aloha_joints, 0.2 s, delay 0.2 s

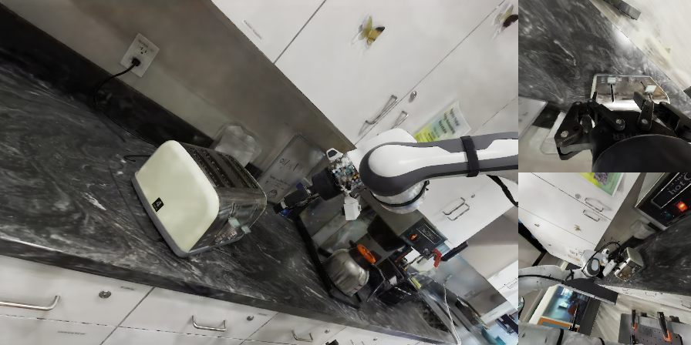R joints 8 -2 -3 -146 12 159 -26, 511 48 198, 24 9 -97, -33 94 0, 84. Camera 177 608 413, 63 -73 -27, -44 -62 66
[0.140, -0.027, -0.049, -2.555, 0.201, 2.782, -0.448, 0.95]

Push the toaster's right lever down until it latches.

[0.163, -0.062, -0.073, -2.580, 0.155, 2.759, -0.399, 1.00]
